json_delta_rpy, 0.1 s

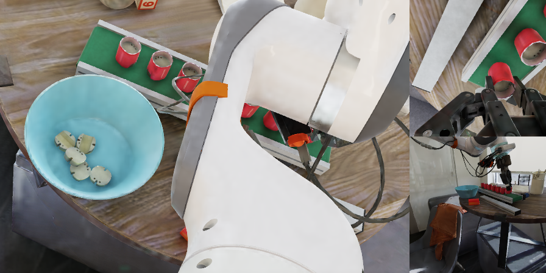R 613 -421 87, 1 -28 -96, 99 12 -3, 29. Camera 298 0 711, 40 -34 -85, -14 -94 31

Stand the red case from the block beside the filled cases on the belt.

{"arm": {"position": {"x": -0.7, "y": 0.1, "z": -0.3}, "grip": 0.00}}
